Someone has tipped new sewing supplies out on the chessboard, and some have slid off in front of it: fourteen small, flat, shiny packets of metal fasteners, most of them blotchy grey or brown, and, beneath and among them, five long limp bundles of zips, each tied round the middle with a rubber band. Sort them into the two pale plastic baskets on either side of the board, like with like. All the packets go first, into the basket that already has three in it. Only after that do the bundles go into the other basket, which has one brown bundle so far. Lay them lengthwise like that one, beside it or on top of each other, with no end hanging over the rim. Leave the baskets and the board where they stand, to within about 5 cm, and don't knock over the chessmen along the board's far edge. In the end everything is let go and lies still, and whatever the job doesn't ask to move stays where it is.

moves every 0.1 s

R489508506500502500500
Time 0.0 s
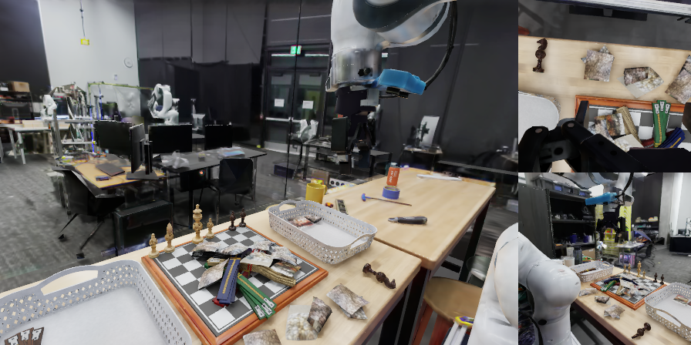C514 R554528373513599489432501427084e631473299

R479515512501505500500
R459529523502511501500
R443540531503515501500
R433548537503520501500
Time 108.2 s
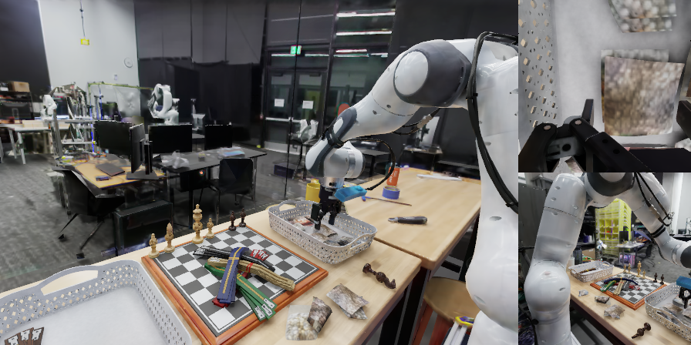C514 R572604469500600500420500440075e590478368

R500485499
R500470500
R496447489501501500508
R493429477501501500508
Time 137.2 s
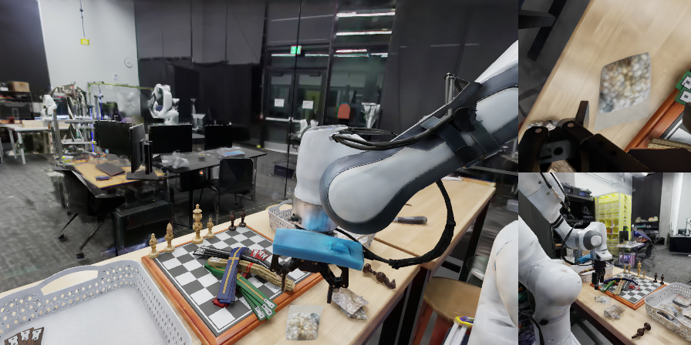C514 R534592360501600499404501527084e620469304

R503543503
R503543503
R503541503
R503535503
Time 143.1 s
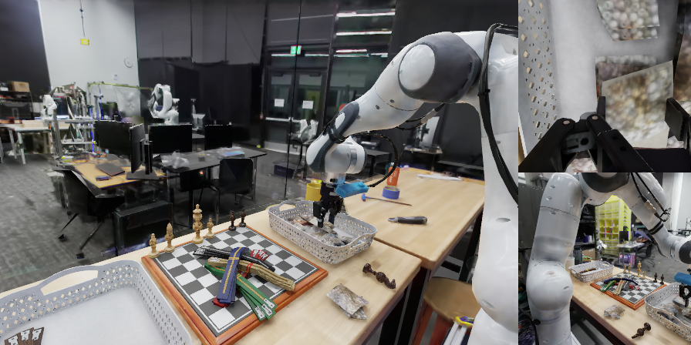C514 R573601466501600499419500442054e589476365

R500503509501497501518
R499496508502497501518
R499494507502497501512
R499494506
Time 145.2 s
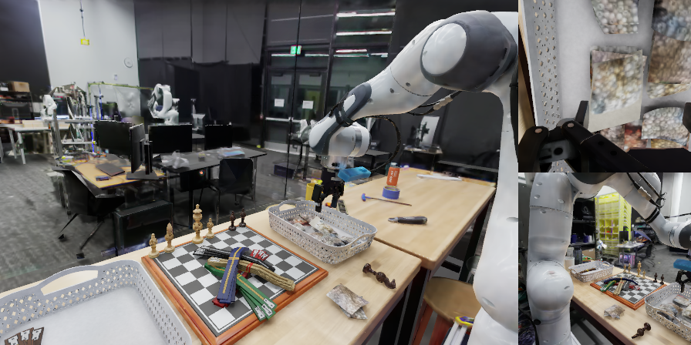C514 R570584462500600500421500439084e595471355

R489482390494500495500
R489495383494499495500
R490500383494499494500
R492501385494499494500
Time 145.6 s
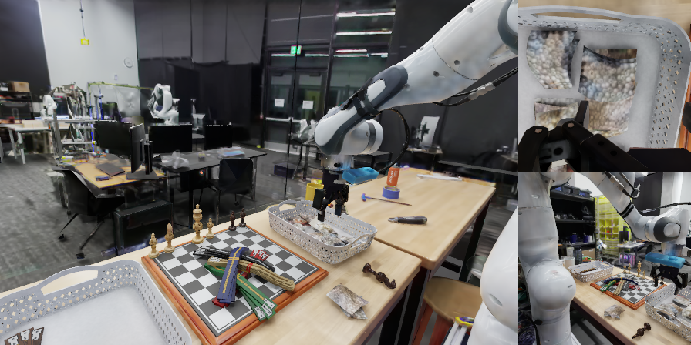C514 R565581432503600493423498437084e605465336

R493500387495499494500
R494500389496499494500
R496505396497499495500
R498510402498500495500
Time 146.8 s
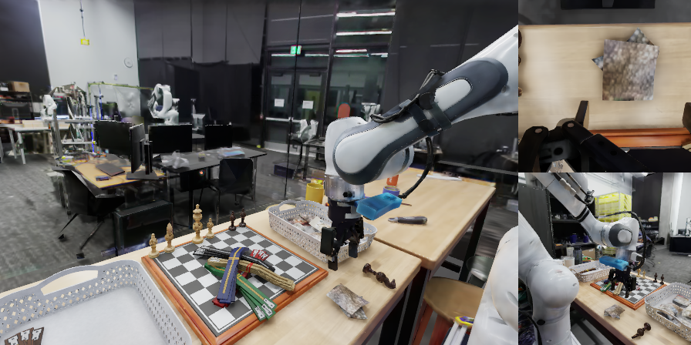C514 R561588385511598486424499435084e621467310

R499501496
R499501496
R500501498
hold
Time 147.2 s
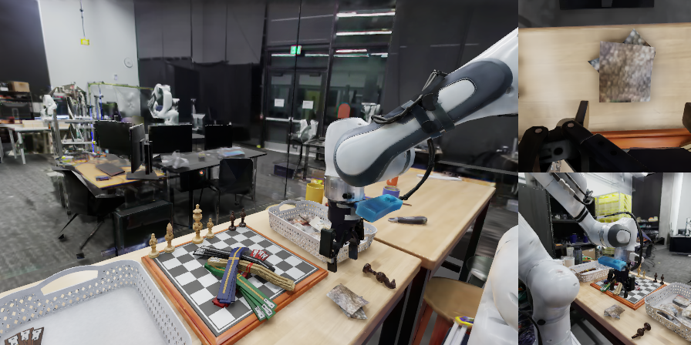C514 R561588384510599487423499436084e622468310

hold
hold
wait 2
R501511501501500500500
R501523501502500501500
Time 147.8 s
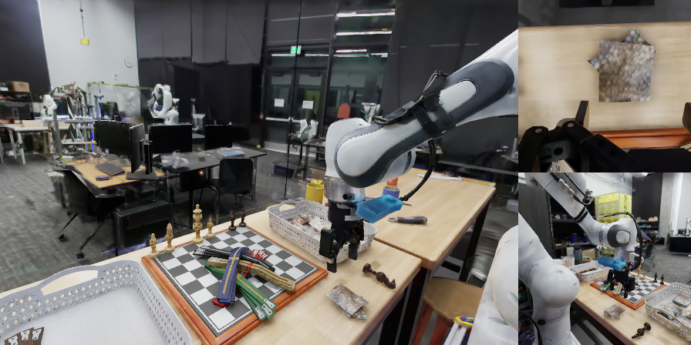C514 R560589384509599488423499436084e622468310

R502533499
R504540498
R504539498
R504537499
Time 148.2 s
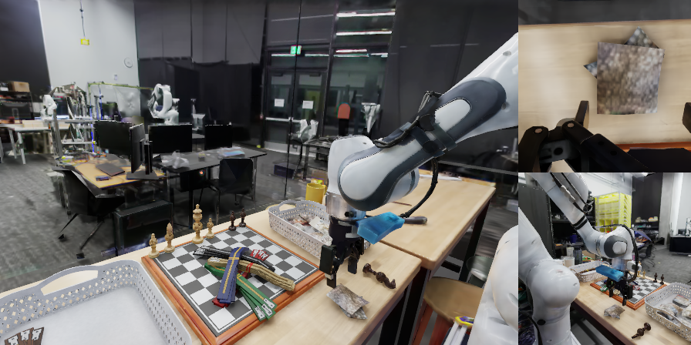C514 R561598382508599490423499436084e619467313

R503532500
R503528501
R502522501
R502518501
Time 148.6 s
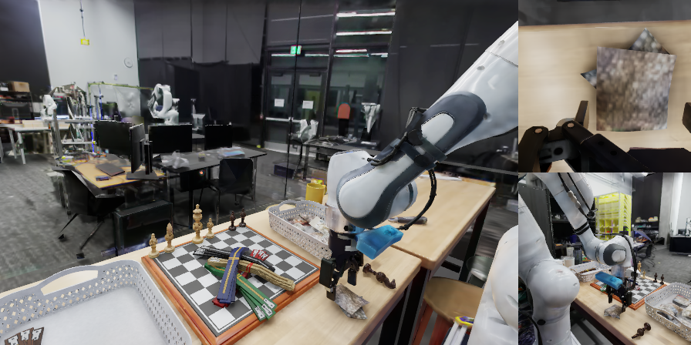C514 R562605382508599490423500436084e615465318

R501512502
R501508502
R501505502
R501504502
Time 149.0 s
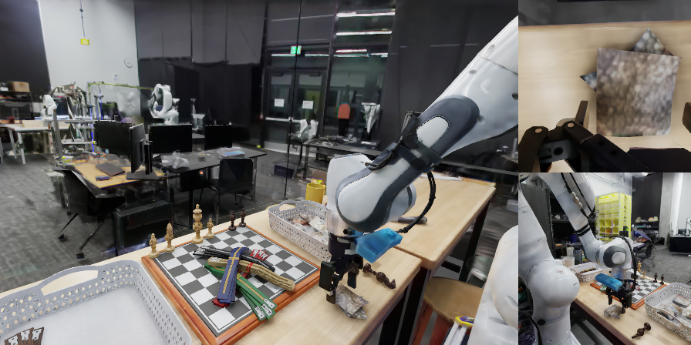C514 R562607382509599489423500436084e614465319

R501504502499500499460
R501504502499500499460
R500504502499500500460
R500503503499500500460
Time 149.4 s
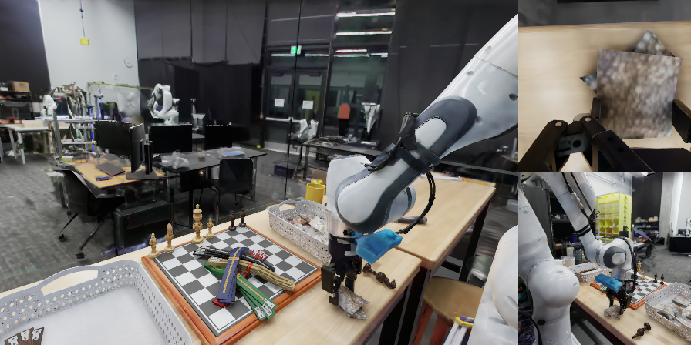C514 R562608382509599489423500436061e613465320

R500501502499500500460
R500500502499499500460
R500501501499499500460
R500501501500499500460
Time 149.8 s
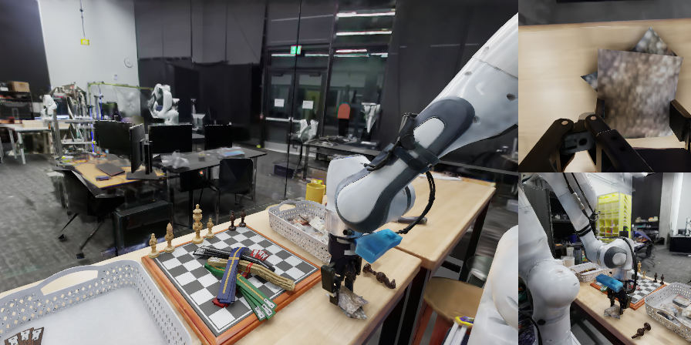C514 R562608382509599489423500436056e613465320

R500501500500499499460
hold
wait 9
R499485502
R497470504
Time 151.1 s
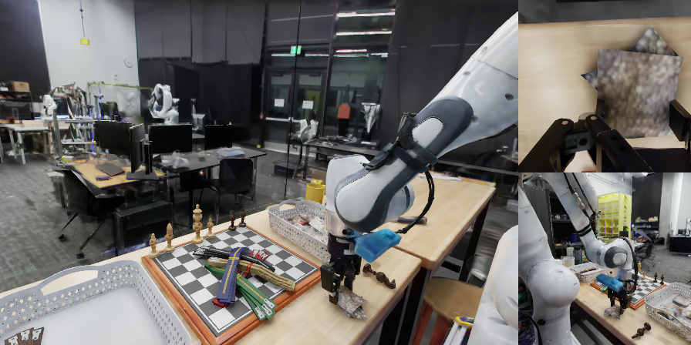C514 R562607383509599489423500436056e613465320

R498445512500499500490
R500422519502500501490
R510420540504500503490
R523426556505501503490
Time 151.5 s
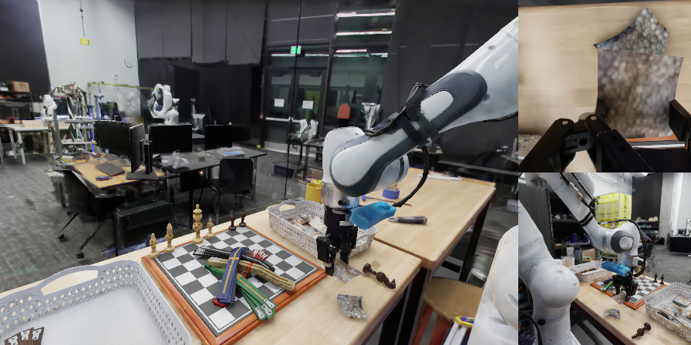C514 R560591391507599490423500437056e618466316

R537450570505502503490
R543471578504502503490
R544487582504502502490
R542496586503501501490
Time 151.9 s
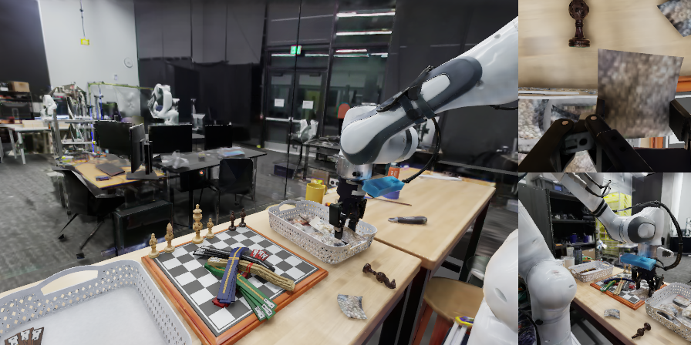C514 R571581414501600496421499439056e618466318

R539501590504501501490
R538504592504501500490
R533517586
R528530578
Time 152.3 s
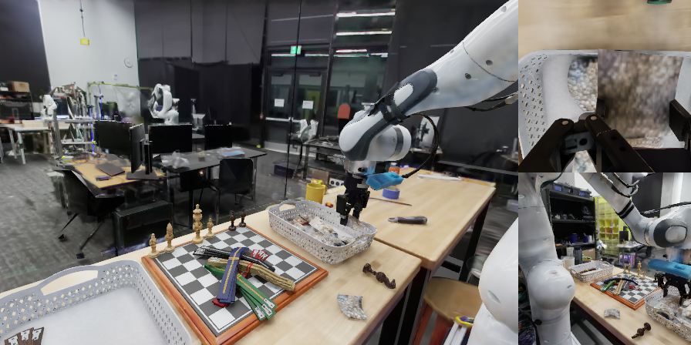C514 R583583439500600501419500441056e609465335

R517543556
R509550537
R502544520
R498533511
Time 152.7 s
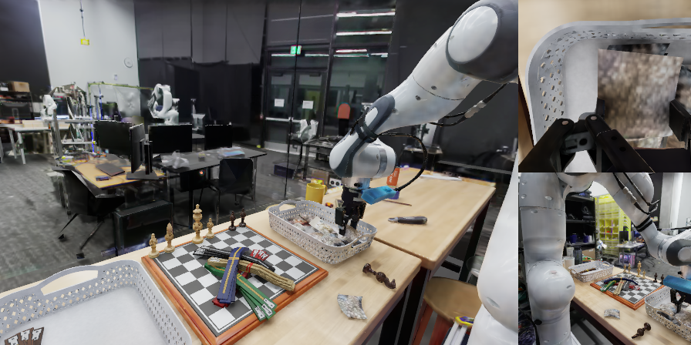C514 R587599450502600500420502441056e599468351

R497514507501499502518
R495501505501499503518
R494492504501499504518
R494490502501500504512
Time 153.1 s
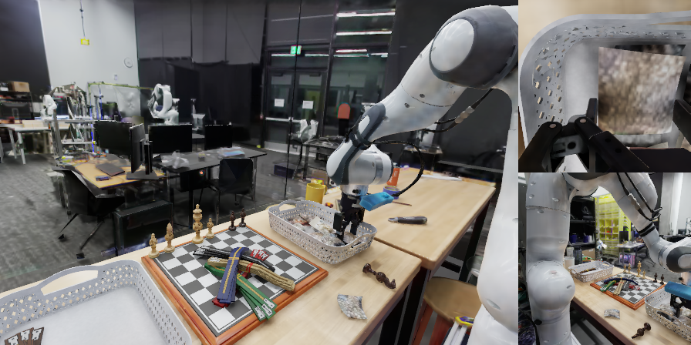C514 R587603451503600499420502440071e596470355

R494491501501500503500
R495492501501500503500
R495492500
R496493499
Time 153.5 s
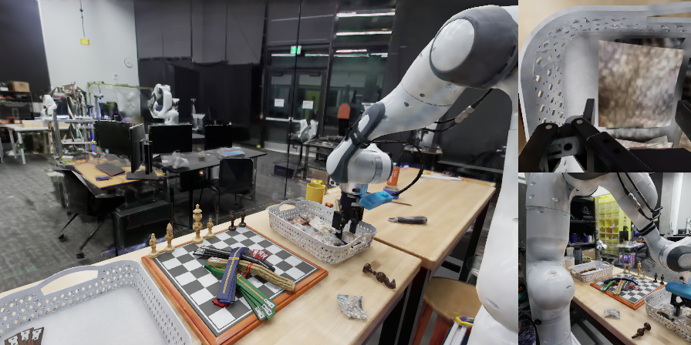C514 R587602452501600500420501440074e596470355

R497494497
R498496497
R499498496
R500500495
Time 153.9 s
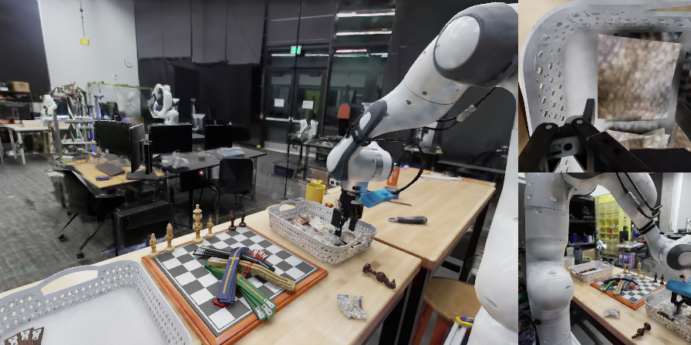C514 R586601452500600501420501440074e597470354

R501501494
R501502495
R501501496
R500500497
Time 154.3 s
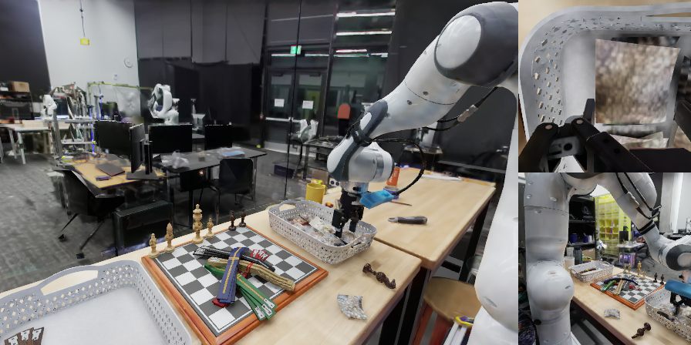C514 R586601451500600501420500440074e597469353

hold
hold
hold
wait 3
R500484500
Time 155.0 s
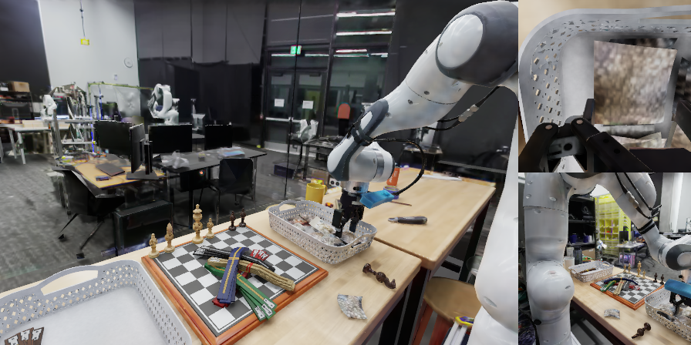C514 R586601451500600500420500440074e598469352

R500467500
R495448482499506499500
R490434465498513498500
R481445439497522497500
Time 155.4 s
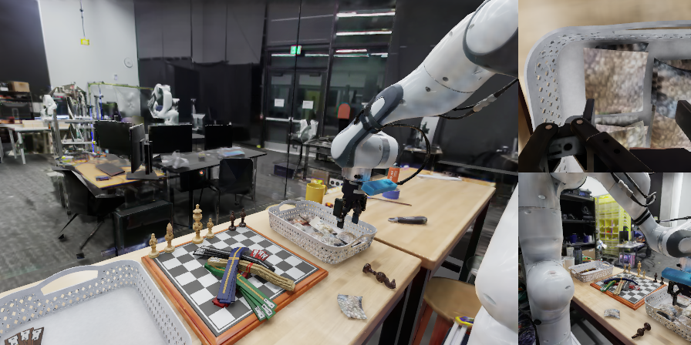C514 R584588445500600497416499445074e603467343

R474462419497528497500
R471483404496533496500
R471496398495536496500
R473501398495537495500
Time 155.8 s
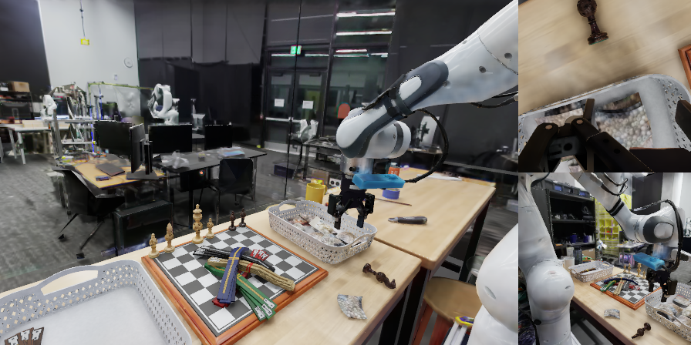C514 R575581418502599490403499474074e613465323

R475502401496537495500
R476507407497534496500
R476512412497531497500
R481519432499523499500
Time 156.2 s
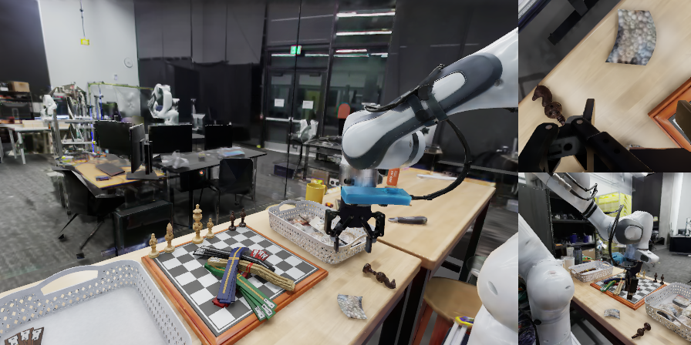C514 R568584390503599484400504505074e620468307

R486524450500516499500
R490518473501510500500
R492511490501507501500
R492505499502505502500
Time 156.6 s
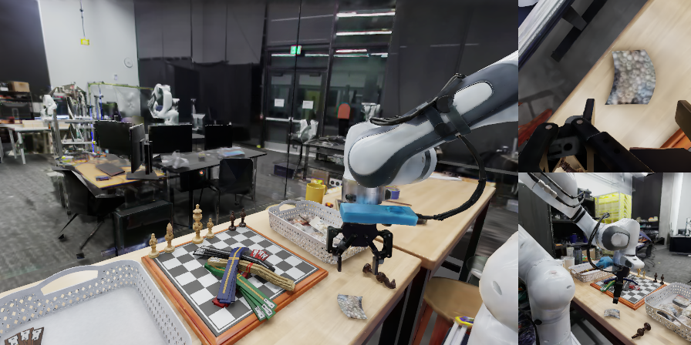C514 R567589380504598482401506514074e623470301

R491501503502504502500
R491501504502503502500
R491500504502503502500
R492501503
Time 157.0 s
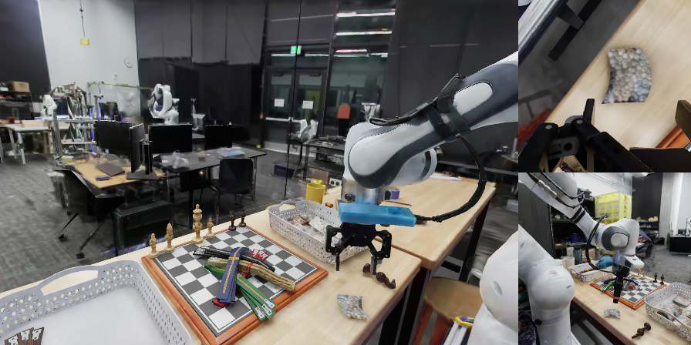C514 R566589381502599484401505516074e623470301

R495501501
R497501500
hold
hold
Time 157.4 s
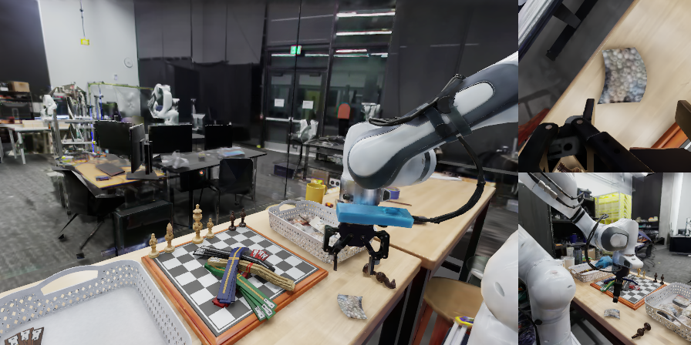C514 R565589381501599484402504517073e624470301

hold
hold
hold
hold
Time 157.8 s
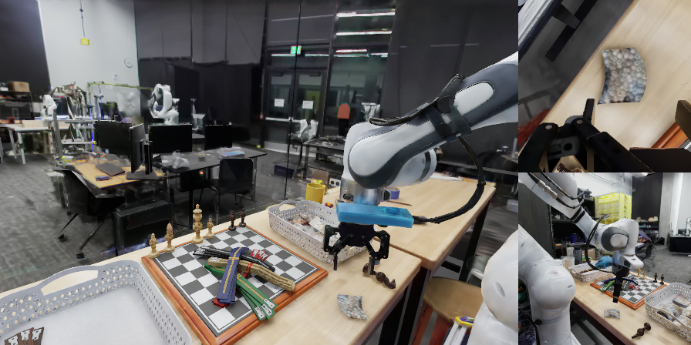C514 R565589381501599484402504517073e624470301

hold
R500512499
R500523497
R501533494
R501538493
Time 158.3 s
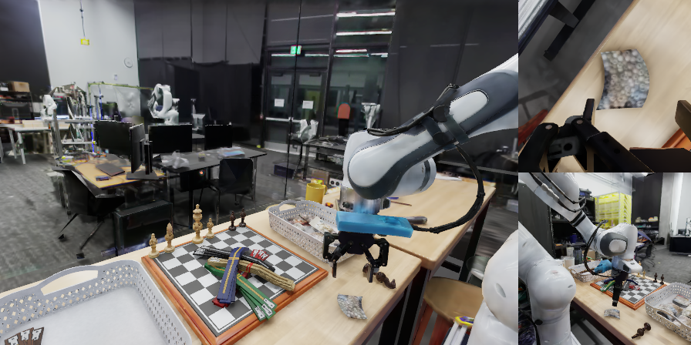C514 R565595380501599485402503517073e622469304

R500537493
R500533494
R500528495
R500524497
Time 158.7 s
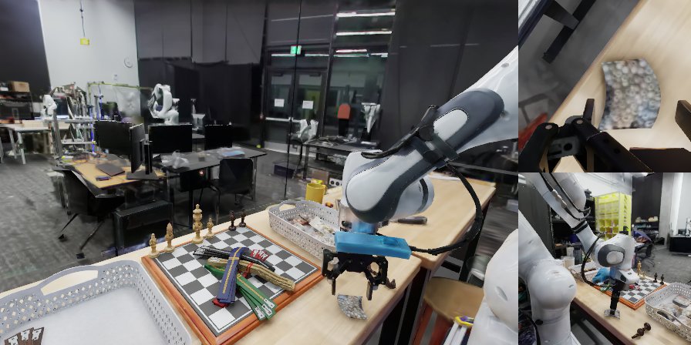C514 R565605378501599484402504518073e618467310

R499518498
R499514499
R499508499
R499505500
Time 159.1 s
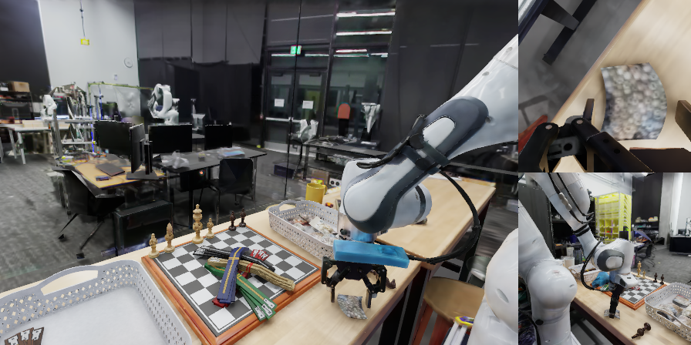C514 R565609377501599484402504518073e615466314

R500502500
hold
R500500500500499500460
R500501500500499500460
